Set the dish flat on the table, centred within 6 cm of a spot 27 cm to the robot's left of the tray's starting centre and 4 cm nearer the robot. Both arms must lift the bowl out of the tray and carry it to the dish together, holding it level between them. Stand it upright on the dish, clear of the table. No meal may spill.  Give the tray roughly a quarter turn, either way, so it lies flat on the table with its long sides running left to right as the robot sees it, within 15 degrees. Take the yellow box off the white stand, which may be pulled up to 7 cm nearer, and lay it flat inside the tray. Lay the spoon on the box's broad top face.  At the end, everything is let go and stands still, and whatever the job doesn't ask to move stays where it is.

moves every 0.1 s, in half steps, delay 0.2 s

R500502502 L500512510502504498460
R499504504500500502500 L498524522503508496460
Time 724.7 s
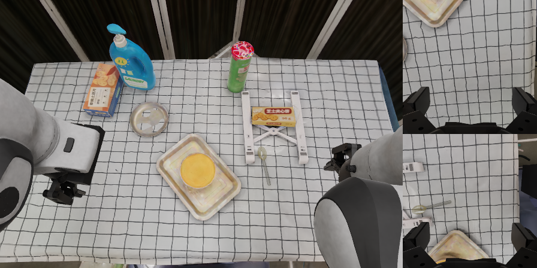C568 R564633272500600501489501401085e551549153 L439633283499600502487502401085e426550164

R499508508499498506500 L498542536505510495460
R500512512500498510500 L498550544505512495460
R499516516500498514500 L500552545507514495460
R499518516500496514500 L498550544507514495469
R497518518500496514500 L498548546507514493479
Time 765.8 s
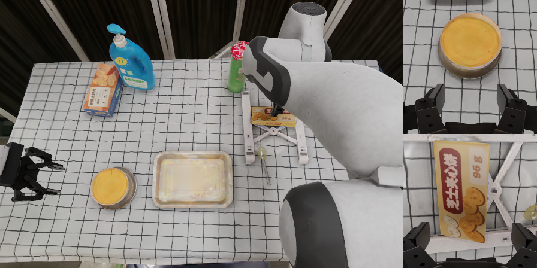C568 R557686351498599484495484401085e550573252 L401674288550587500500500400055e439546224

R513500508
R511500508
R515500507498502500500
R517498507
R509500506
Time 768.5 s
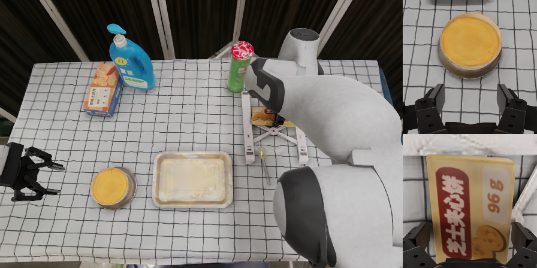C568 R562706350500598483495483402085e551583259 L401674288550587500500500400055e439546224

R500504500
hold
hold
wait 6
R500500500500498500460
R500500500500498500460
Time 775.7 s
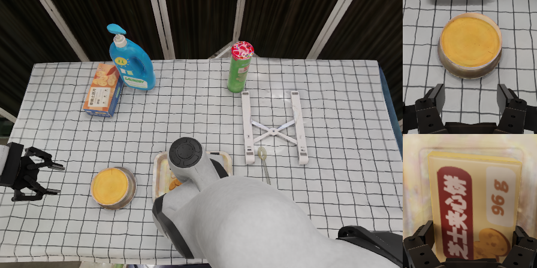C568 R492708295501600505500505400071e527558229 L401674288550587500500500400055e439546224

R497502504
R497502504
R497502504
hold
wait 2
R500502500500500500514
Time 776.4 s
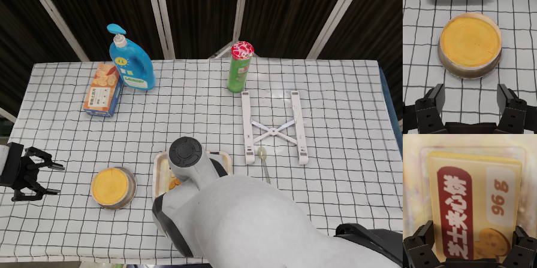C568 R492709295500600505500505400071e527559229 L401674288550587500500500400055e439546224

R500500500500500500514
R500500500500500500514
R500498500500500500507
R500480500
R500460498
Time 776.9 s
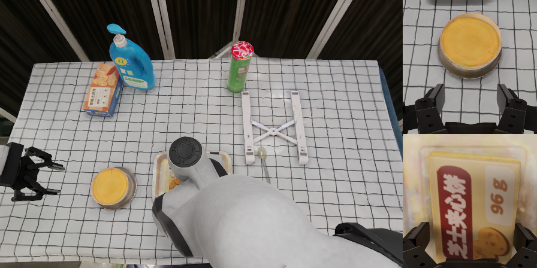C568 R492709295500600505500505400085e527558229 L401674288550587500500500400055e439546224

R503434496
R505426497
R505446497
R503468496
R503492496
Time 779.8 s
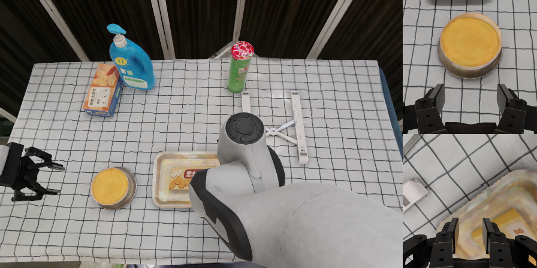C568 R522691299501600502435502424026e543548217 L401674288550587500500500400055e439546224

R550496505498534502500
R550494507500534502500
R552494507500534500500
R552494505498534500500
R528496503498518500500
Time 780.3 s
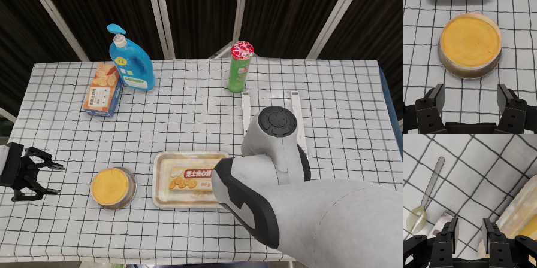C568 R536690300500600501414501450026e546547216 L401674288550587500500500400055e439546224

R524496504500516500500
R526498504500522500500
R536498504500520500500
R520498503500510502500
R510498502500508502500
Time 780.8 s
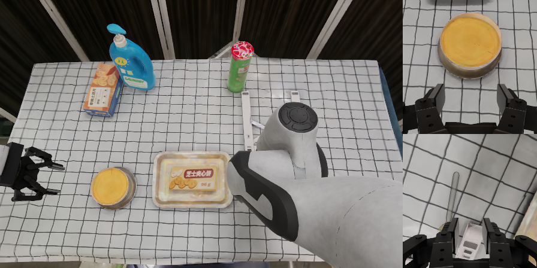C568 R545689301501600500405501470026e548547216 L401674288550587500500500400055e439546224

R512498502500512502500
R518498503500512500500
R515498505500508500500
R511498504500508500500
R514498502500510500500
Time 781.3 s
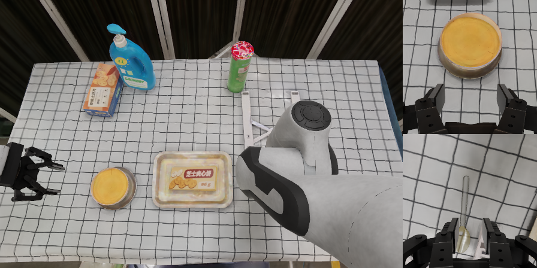C568 R550689301500600500402500479026e550547216 L401674288550587500500500400055e439546224

R514500502498508500500
R508500503
R503500505
hold
hold
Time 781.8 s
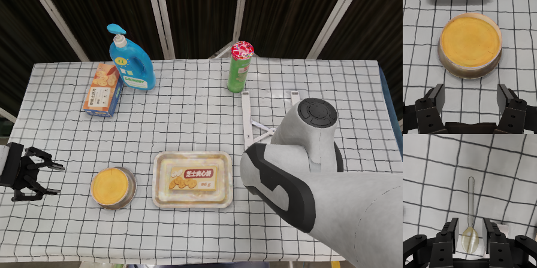C568 R552688302500600500401500485026e550547217 L401674288550587500500500400055e439546224

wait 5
R498510500
R498520500
R500540500
R500550500502502500500
R500552500
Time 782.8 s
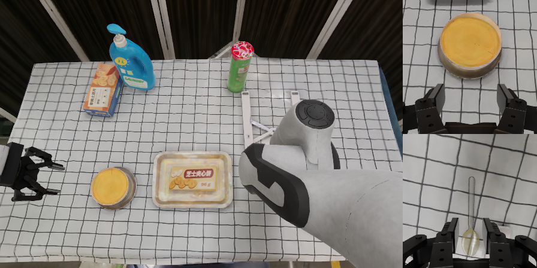C568 R552691302501600499401500485026e549548219 L401674288550587500500500400055e439546224

R498542500
R498528502
R499522504
R500520502
R500520500
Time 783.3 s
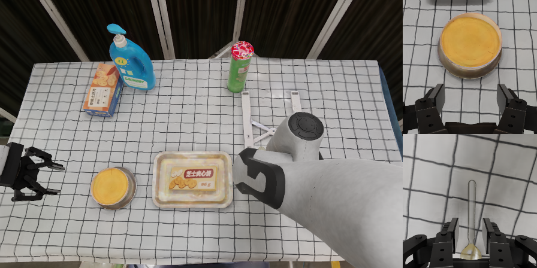C568 R552702302501600500401501486026e545553228 L401674288550587500500500400055e439546224

R500516500
R498512502
R498512502
R500508502
R500506500
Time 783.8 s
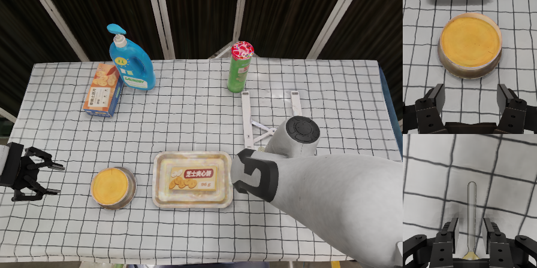C568 R552707302501600500401501486026e544555231 L401674288550587500500500400055e439546224

R500504500
R500504500
R500504500
hold
hold
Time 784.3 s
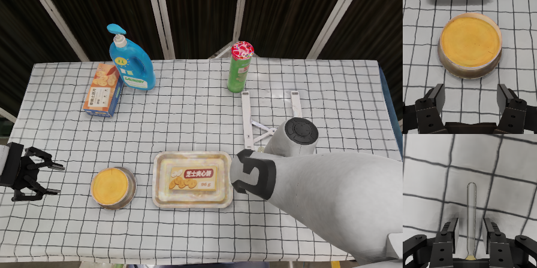C568 R552709302501600500401501486026e544556233 L401674288550587500500500400055e439546224

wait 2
R500500502500500500474
R500500502500500500474
R500500500500500500478
R500500498500500500488
R500500498500500500492
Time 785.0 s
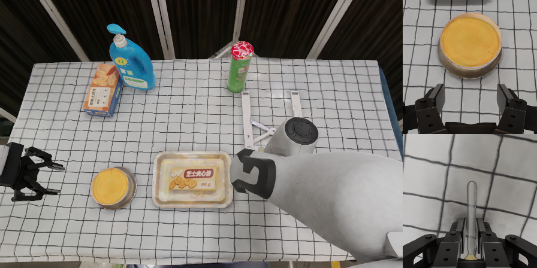C568 R552709302500600500401500486010e544556233 L401674288550587500500500400055e439546224

R500500498500500500492
R500482498500500500492
R500462498
R500436500
R500424498
R500444498
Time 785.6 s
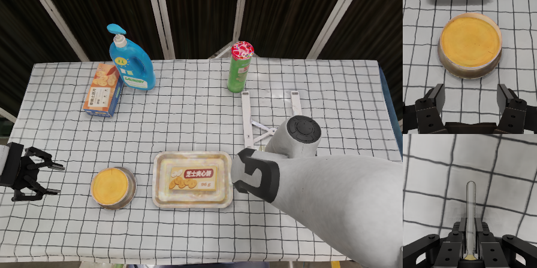C568 R552704302500600501401500486008e545554230 L401674288550587500500500400055e439546224

R501466496
R502492498
hold
hold
hold
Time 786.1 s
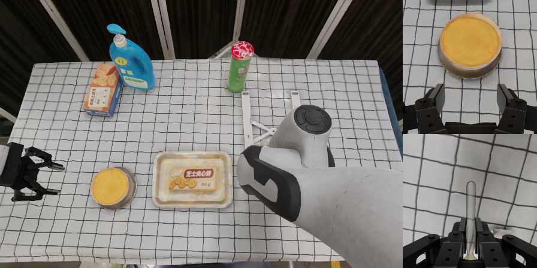C568 R552694302500600500401500486008e548549221 L401674288550587500500500400055e439546224

hold
hold
hold
hold
hold
R488498498498492500492
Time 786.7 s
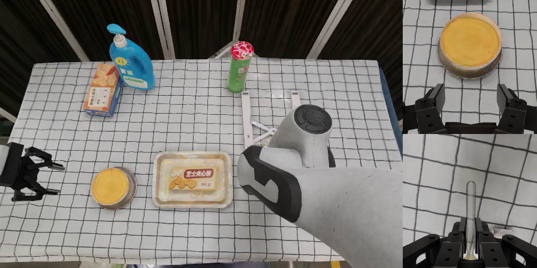C568 R552694302500600500401500486008e548549221 L401674288550587500500500400055e439546224

R476498498498482502492
R460498497498472502492
R456500496498468502492
R454500494498466502492
R454498496498464502492
R456498494498464502492
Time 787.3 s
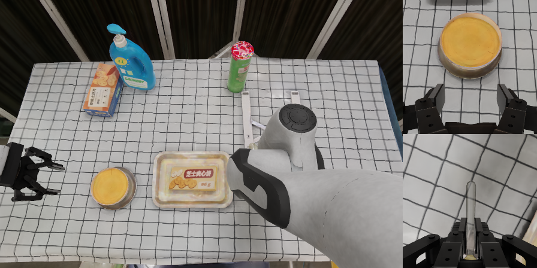C568 R544693301500600498407500464008e547549220 L401674288550587500500500400055e439546224

R454500496498466502492
R454500496498466502492
R454500496496464501492
R454500496496464501492
R454502496498466502492
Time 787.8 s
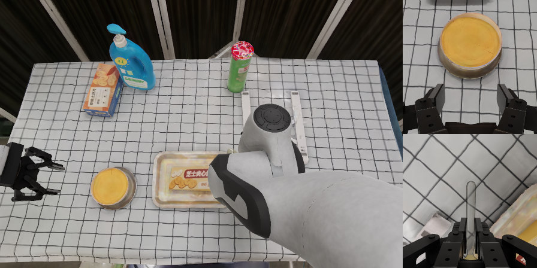C568 R532693299500600496424497435008e544549220 L401674288550587500500500400055e439546224

R456502496498466502492
R454502496498464502492
R454502498497464504492
R454502496495466503492
R454504496495466503492
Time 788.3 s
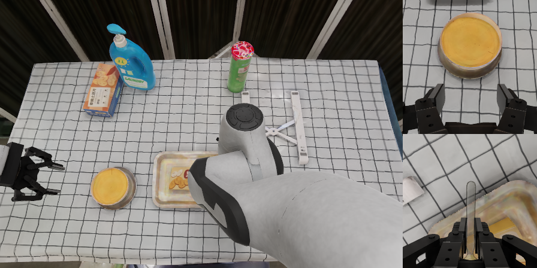C568 R519692297501600494451495413008e542549220 L401674288550587500500500400055e439546224

R452502498497464504492
R452504496497466504492
R454506496495466503492
R454510498497466504492
R458514499497470504492
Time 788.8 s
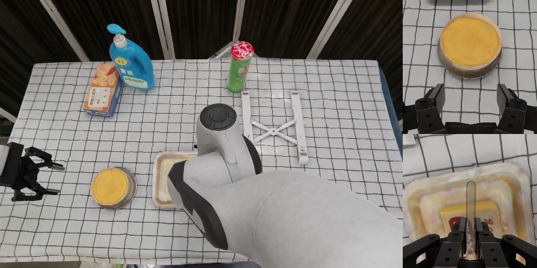C568 R507693295501600491482491402008e539551221 L401674288550587500500500400055e439546224

R472512497497482504492
R484516501500494502492
R487520502
R486524500
R486518502
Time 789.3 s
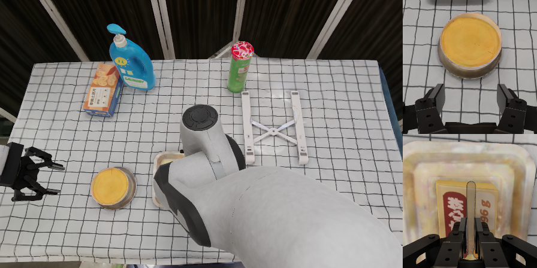C568 R500695295501599490500490401008e536553224 L401674288550587500500500400055e439546224

R489512502
R490514500
R490516500
R492512501
R493506503
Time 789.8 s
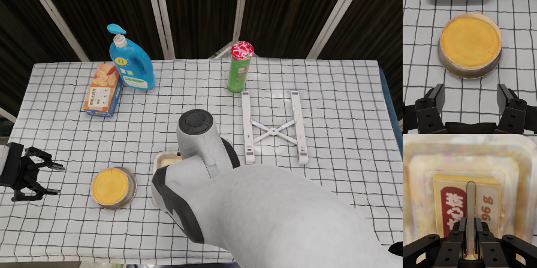C568 R498699294501599490500490401008e534554226 L401674288550587500500500400055e439546224

R496506501
R496508501
R498508502
R496506501
R496504501
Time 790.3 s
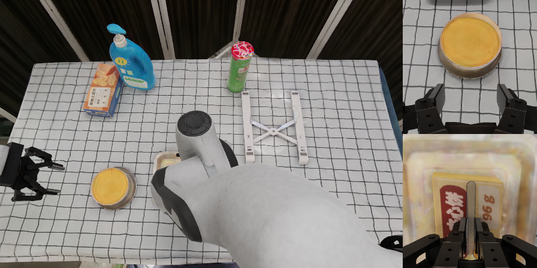C568 R497700294501599490500490401008e533555227 L401674288550587500500500400055e439546224

R496502501
R496502501
R498504502
R498504502
hold
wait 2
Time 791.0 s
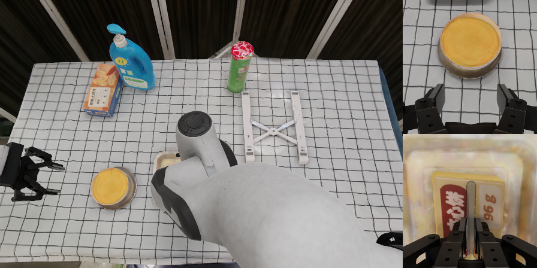C568 R497701295500599490500490401008e533556228 L401674288550587500500500400055e439546224

hold
R502500498500500500526
R500498498500500500526
R500498498500500500525
R500498500500500500515
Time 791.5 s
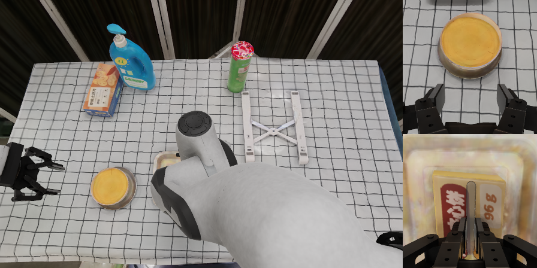C568 R497701295500599490500490401014e533555227 L401674288550587500500500400055e439546224

R502478500500500500506
R502458500
R508426499
R515412497
R523406498
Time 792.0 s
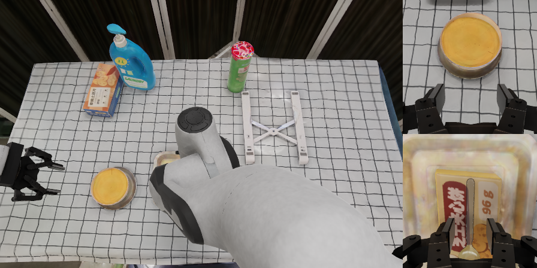C568 R497695295500599490500490401034e535553224 L401674288550587500500500400055e439546224

R525408498
R527420499
R526428501
R520452501
R514470500
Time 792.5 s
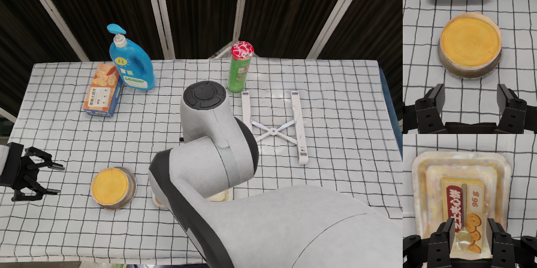C568 R502671295499599490500490401034e544546210 L401674288550587500500500400055e439546224

R506492499
hold
hold
hold
hold
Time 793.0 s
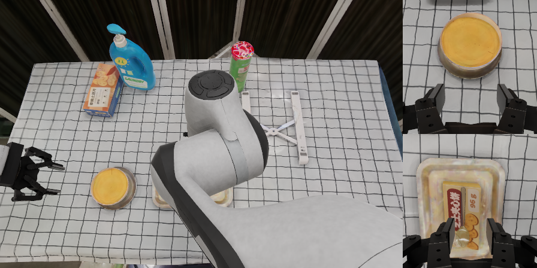C568 R504666295500599490500490401034e547544206 L401674288550587500500500400055e439546224

hold
hold
hold
hold
hold
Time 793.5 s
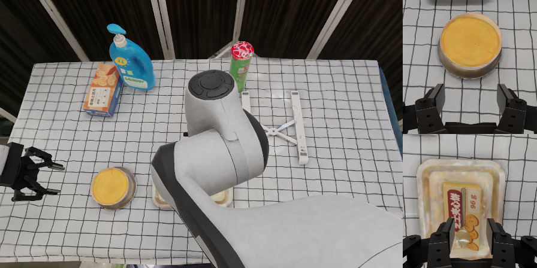C568 R504666295500599490500490401034e547544206 L401674288550587500500500400055e439546224

hold
hold
hold
hold
hold
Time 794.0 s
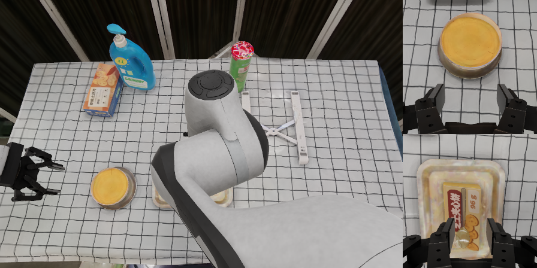C568 R504666295500599490500490401034e547544206 L401674288550587500500500400055e439546224

hold
hold
hold
hold
hold
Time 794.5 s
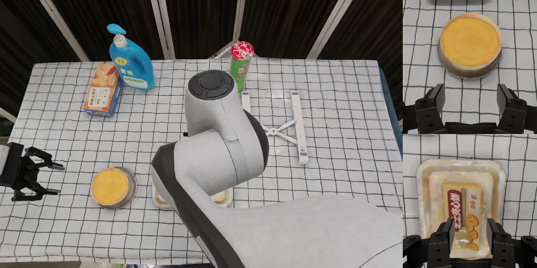C568 R504666295500599490500490401034e547544206 L401674288550587500500500400055e439546224

done
